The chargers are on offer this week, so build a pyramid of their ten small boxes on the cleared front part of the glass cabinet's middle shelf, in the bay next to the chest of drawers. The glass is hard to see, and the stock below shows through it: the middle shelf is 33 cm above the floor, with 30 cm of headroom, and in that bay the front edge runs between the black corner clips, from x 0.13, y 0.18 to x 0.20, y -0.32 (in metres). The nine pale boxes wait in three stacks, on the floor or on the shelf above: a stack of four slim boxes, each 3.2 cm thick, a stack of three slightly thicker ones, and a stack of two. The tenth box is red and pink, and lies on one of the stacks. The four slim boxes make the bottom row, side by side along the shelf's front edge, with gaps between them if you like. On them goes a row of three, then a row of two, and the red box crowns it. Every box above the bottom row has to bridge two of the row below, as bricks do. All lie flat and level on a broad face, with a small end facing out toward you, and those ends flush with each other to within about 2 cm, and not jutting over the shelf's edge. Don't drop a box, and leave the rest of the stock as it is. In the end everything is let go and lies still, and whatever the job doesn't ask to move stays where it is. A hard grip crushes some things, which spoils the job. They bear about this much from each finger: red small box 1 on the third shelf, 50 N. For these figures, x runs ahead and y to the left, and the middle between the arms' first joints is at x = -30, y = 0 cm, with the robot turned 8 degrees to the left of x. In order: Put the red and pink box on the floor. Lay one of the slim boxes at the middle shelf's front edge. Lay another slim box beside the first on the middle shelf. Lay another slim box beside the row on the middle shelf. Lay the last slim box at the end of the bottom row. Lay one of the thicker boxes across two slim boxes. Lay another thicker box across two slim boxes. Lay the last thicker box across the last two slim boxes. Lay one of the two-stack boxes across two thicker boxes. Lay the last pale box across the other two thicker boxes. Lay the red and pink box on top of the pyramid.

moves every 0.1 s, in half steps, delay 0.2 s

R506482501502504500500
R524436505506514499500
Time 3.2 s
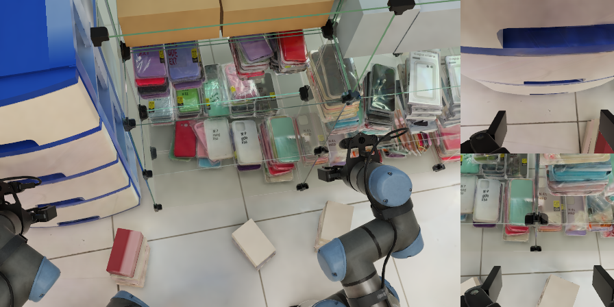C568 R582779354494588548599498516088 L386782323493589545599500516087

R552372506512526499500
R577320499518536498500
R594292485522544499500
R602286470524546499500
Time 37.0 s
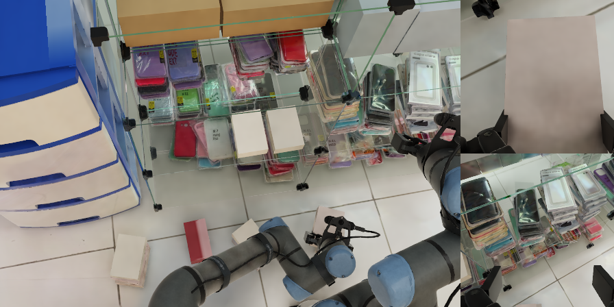C568 R611719346520574564595500470088 L587860325511591541596500474080

L396416497502484500490
L396418497502484500490
L393420499500484500490
L391422499500486498490
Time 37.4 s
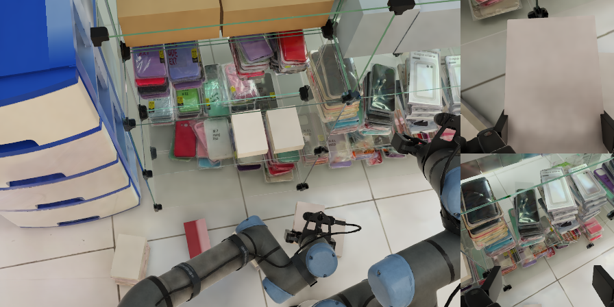C568 R611719346520574564595500470088 L569845324507590542598500483080

L391422503500486498490
L391422501500486500490
L393422505500484500490
L393420505502484500490
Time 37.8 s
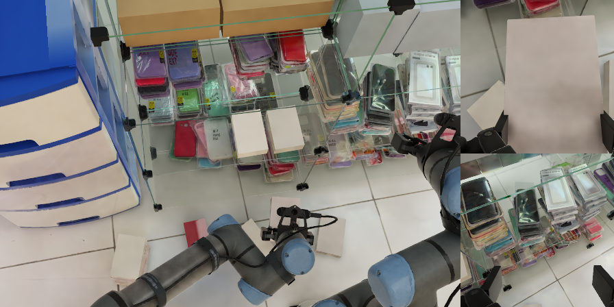C568 R611719346520574564595500470088 L549831324504590542600500492080

L396420511502484498490
L398418512502486500490
L401416520500486500490
L404412524500486500490
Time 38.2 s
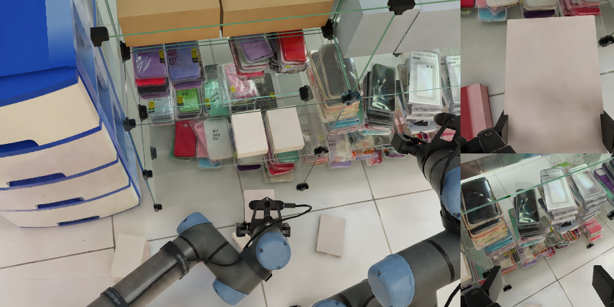C568 R611719346520574564595500470088 L530817326499590543600500502080

L413408538500484498490
L422404545502486498490
L438406563502490500490
L448408576502492500490
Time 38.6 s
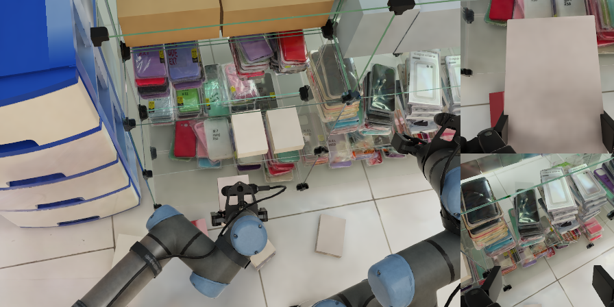C568 R611719346520574564595500470088 L513802331495590543599500511080

L467428574
L478446564
L494474535
L498488516
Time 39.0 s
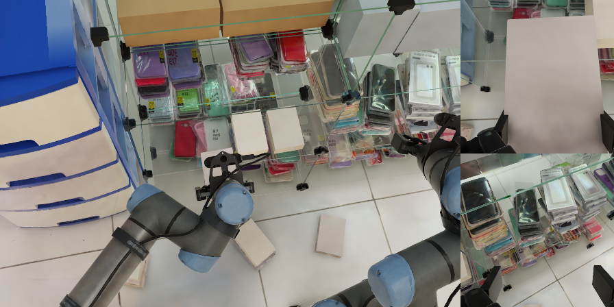C568 R611719346520574564595500470088 L505787344493590543599500516079

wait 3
L499506508
L496510518
L495516528
L494516530
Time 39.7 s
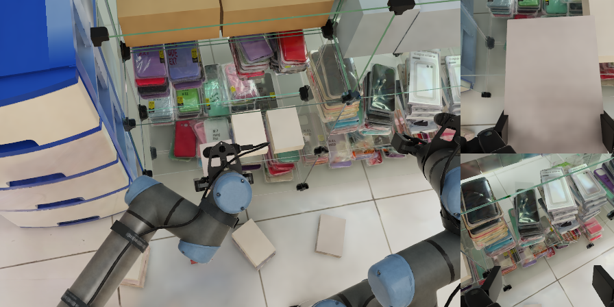C568 R611719346520574564595500470088 L504785348493590543599500516079

L497516528
L495514528
L495514528
L494514530
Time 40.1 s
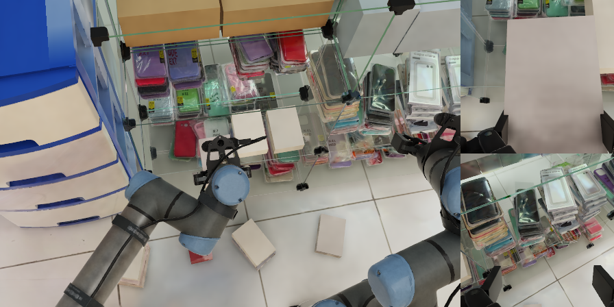C568 R611719346520574564595500470088 L503787353493590543599500516079

L496512530
L496512530
L494510530
L494512530
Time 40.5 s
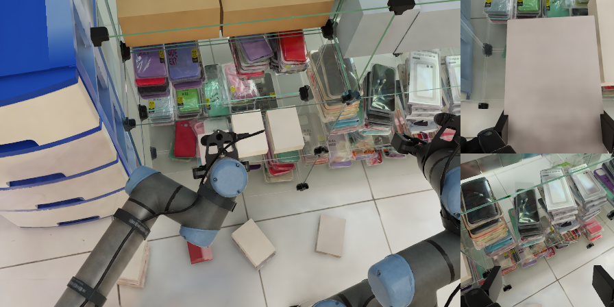C568 R611719346520574564595500470088 L502790358493590543599500516079

L494510530
L496512530
L496510530
L496512530
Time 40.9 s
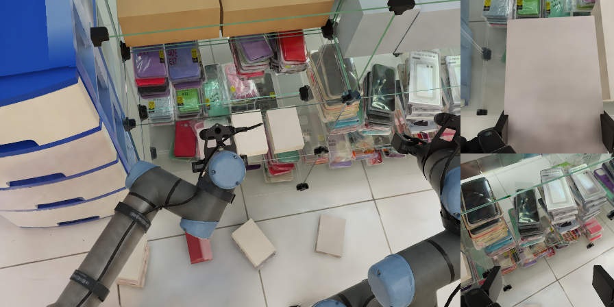C568 R611719346520574564595500470088 L502792363493590543599500516079

L494510530
L494512530498500500490
L494512530
L496512530
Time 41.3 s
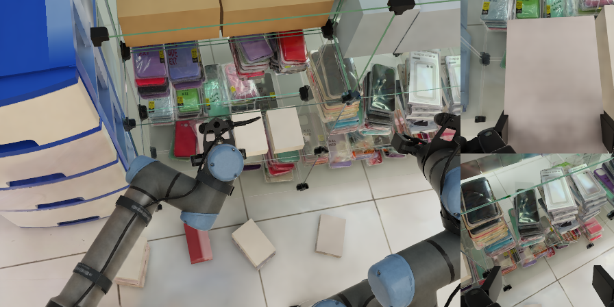C568 R611719346520574564595500470088 L501795368493590543599500516079

L497516526
L497518524
L496516514
L497514506
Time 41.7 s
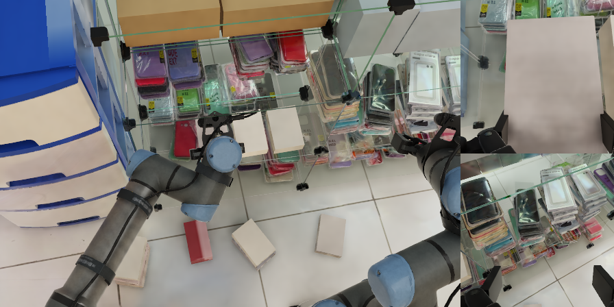C568 R611719346520574564595500470088 L500797373493590542599500516079

L500508498500500500514
L500504496500500500508
L502492482500500500508
L504480468
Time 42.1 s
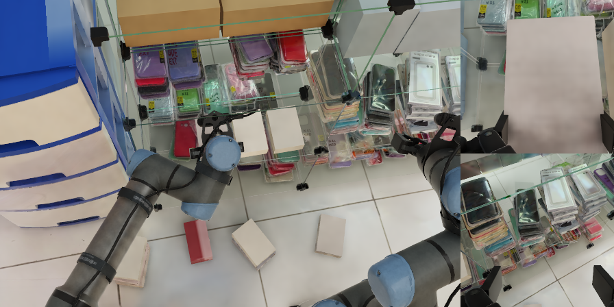C568 R611719346520574564595500470088 L500799374493590543599500516082

L507462444
L509456431
L512450423
L511452425
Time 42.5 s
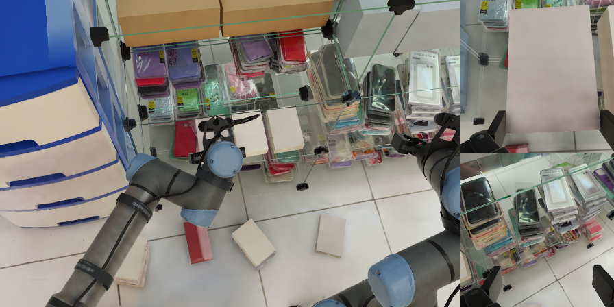C568 R611719346520574564595500470088 L501795367493590542599500516087

L508456433
L508458438
L504474464
L502486484
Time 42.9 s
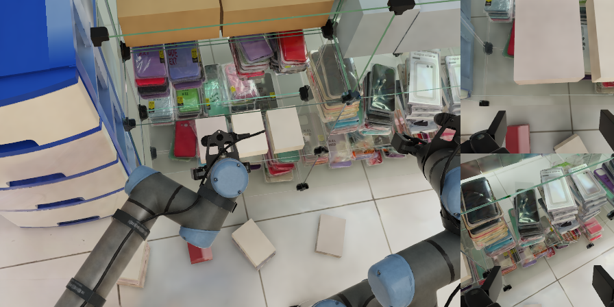C568 R611719346520574564595500470088 L503787354493590542599500516087

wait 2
L516508502498502500500
L562540504496506498500
L629588502490514497500
L691638491486520496500
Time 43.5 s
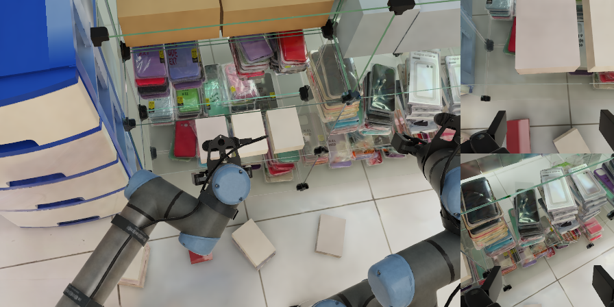C568 R611719346520574564595500470088 L505786351494590542599500515087

L734680468480524498500
L659628469486516498500
L668650446486518500500
L688684414486520500500
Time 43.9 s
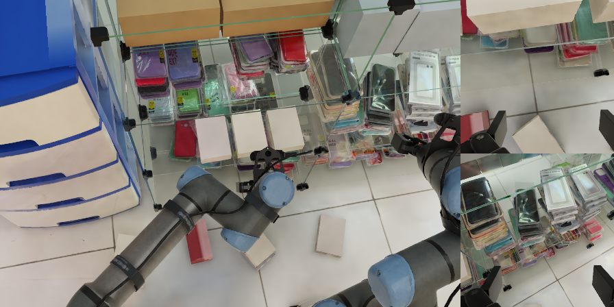C568 R611719346520574564595500470088 L538810348500594534600499503087

L667666420486518500500
L647664403486516502500
L643678383486518502500
L624658394488516503500
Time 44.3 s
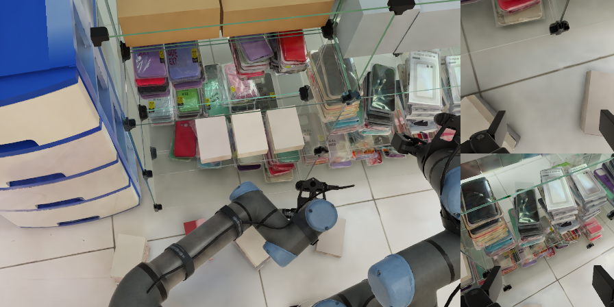C568 R611719346520574564595500470088 L567838336503596526600499492087

L591636402490512503500
L574618410492510503500
L572620406492510503500
L529554457496504501500
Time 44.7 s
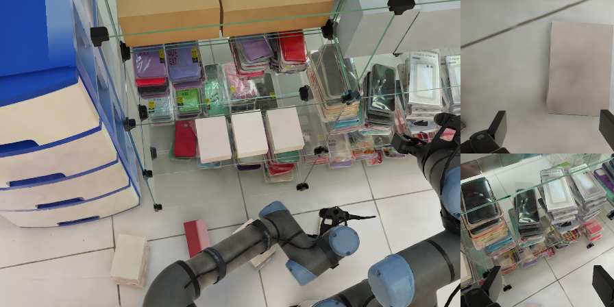C568 R611719346520574564595500470088 L588865317504598519599499483087

L507516489
L500504498
L498504498
L498504498
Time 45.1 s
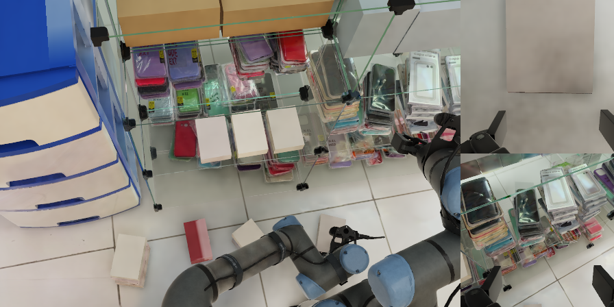C568 R611719346520574564595500470088 L594875309503599516598500480087

L498504498
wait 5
L500512502502502500500
L499522506
L499528510504502499500
L501526512504502499500
L502520520508502499500
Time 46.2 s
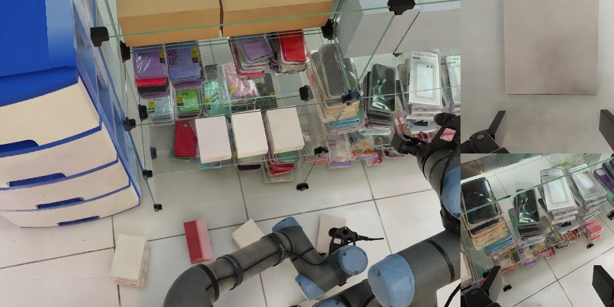C568 R611719346520574564595500470088 L594878309503599516598500480087

L503512527510502499500
L504504531514500498500
L504502531515500496500
L506500531515500496500
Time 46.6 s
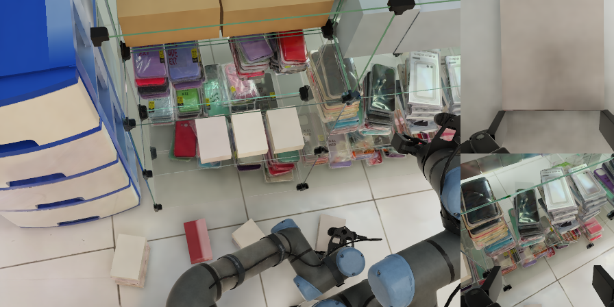C568 R611719346520574564595500470088 L595881312505598522598500479087

L506500529512500497500
L506500531512500497500
L508498531512500497500
L506496529512500497500
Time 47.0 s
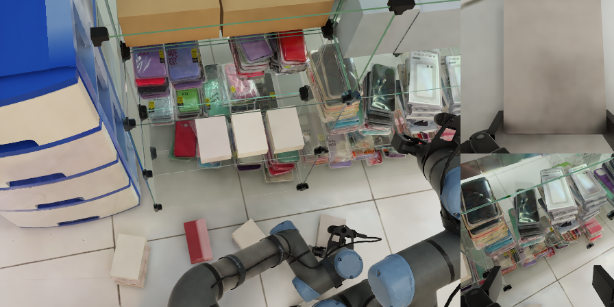C568 R611719346520574564595500470088 L596882318507595530598500479087

L505500525510500499500
L504498517506500499482
L503498510504500499482
L501494506502500498483
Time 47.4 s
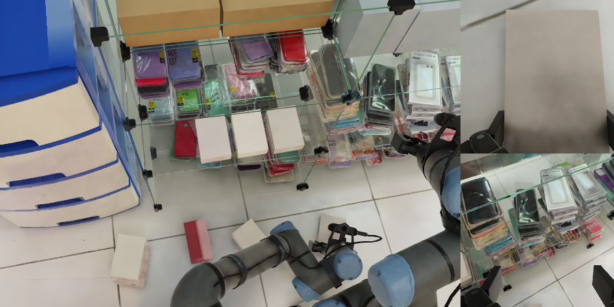C568 R611719346520574564595500470088 L597882322508593536598500479087

L501492504500500500485
L494480501500500500485
L490466501500500500485
L472444501
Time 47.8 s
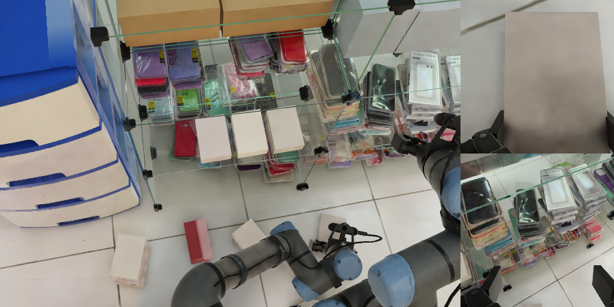C568 R611719346520574564595500470088 L597882323508593537598500479085

L458432501
L429418501500496500490
L413412501500494500490
L401410502502490500490
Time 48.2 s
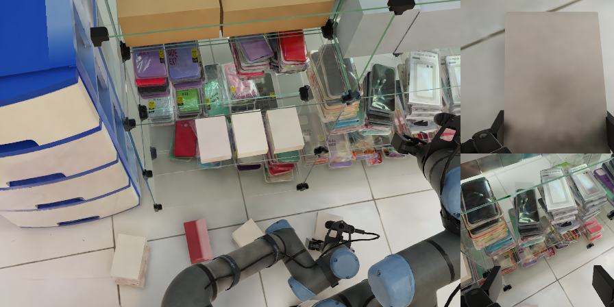C568 R611719346520574564595500470088 L591873323508593537598500479085

L397414501502490498490
L395420501502490498490
L393422503500490498490
L393424503500490500490
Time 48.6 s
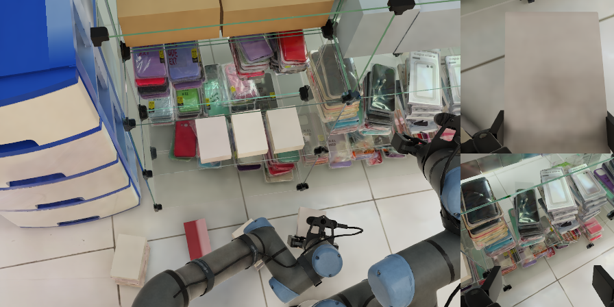C568 R611719346520574564595500470088 L573858323506592538599500484085

L391424503500488500490
L391426503502490500490
L391428503502490500490
L389426504502490500490
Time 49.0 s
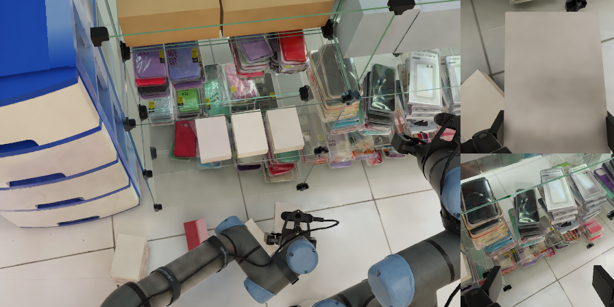C568 R611719346520574564595500470088 L554845323503592538600500491085

L389426504500488498490
L391426505500490498490
L391428505500490500490
L393426505502490500490
